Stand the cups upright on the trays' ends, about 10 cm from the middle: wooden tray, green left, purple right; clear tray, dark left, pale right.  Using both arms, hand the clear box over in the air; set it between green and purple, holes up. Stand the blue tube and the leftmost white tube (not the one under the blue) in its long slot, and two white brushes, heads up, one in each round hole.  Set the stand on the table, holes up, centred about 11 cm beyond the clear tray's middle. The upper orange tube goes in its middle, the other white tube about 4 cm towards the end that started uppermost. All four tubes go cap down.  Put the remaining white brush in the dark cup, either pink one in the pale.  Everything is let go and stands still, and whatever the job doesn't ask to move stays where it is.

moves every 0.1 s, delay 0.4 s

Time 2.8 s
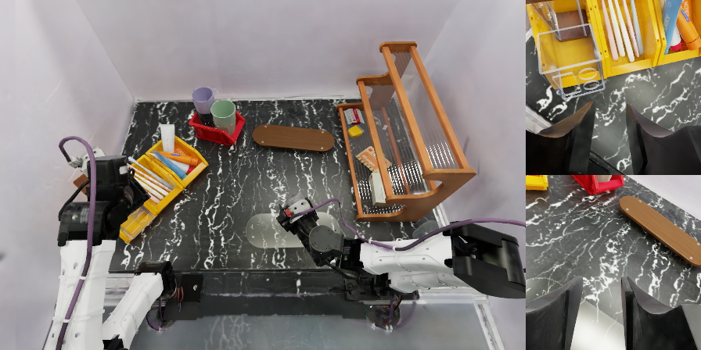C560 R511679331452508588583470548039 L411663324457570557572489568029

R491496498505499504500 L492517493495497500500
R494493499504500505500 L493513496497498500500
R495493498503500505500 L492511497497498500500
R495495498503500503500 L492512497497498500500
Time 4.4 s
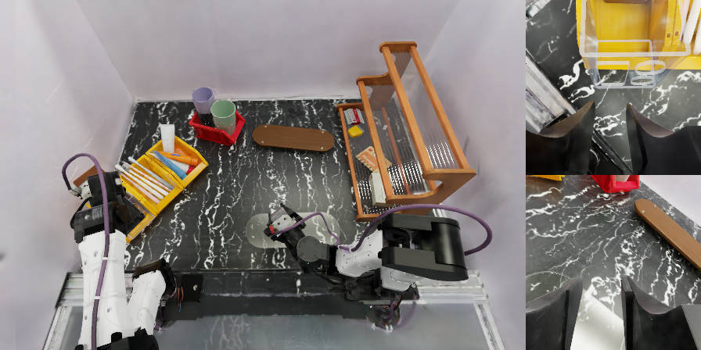C560 R505687329449506586578462550039 L403681315453581535559500580029

R498494499501500503500 L498502501
R499495499 L498502501
R499496500 L498502501
R500497500 L499502501
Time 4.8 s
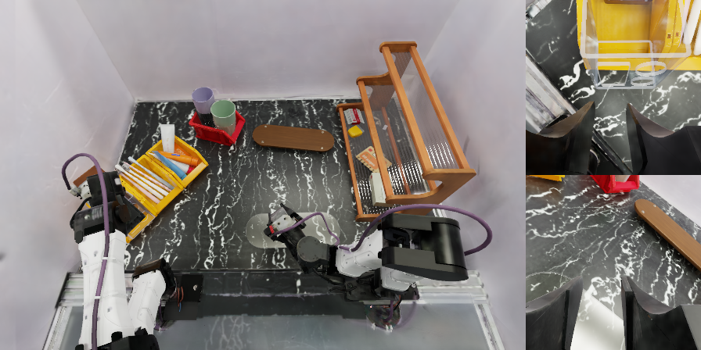C560 R505687329449505586579463549039 L403681315453581535559500581029

L499502501
hold
hold
hold
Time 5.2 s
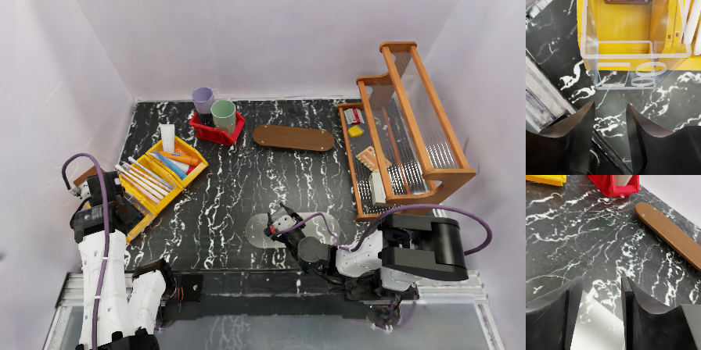C560 R504686329448504585579464550039 L403681315453581535559501580029

hold
hold
hold
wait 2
L498502497
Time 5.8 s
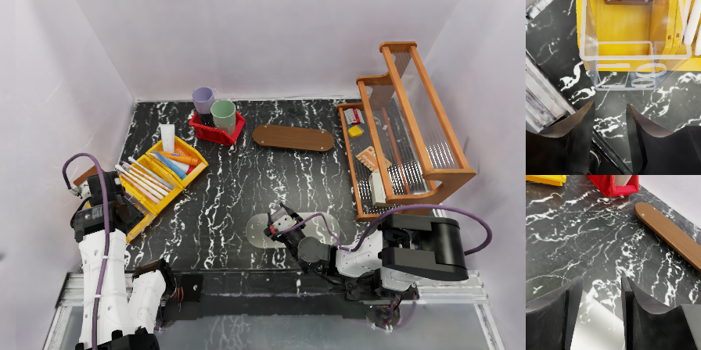C560 R504686329449504586579464549039 L403681315453581534560501580029

L497503494
L496504492
L496502492
L498500495
L498501495
L499501495
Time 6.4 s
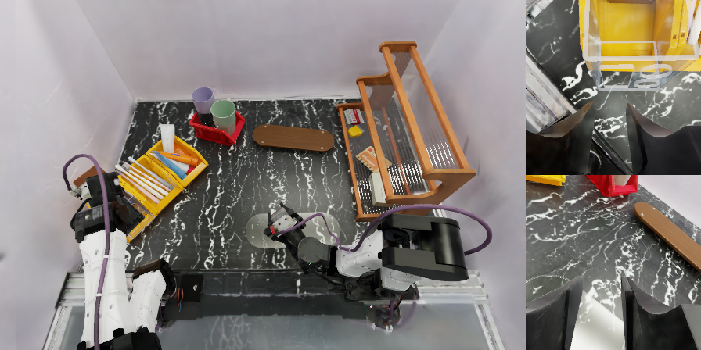C560 R504686329449504586579464549039 L401683313452581533559502581029

L499501496
L500500498
hold
hold
